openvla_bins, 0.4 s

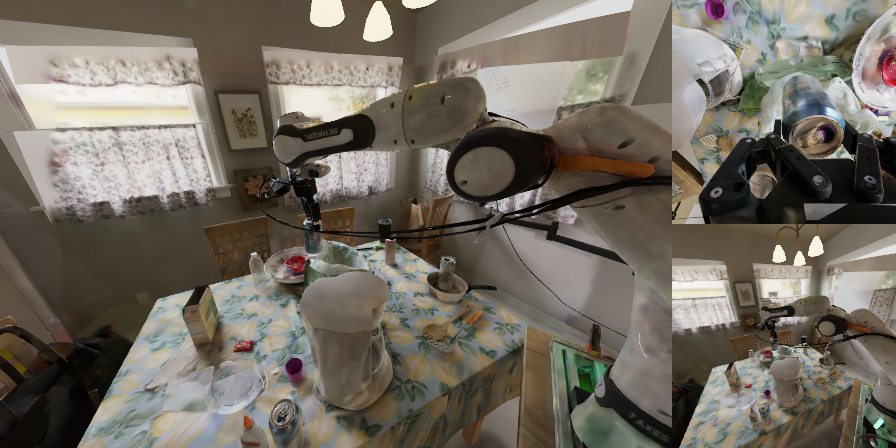R -77 4 734, 16 89 42, -39 -34 86, 66. Camera 663, -7 -93 -36

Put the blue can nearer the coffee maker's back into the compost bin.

150 115 155 127 125 128 191
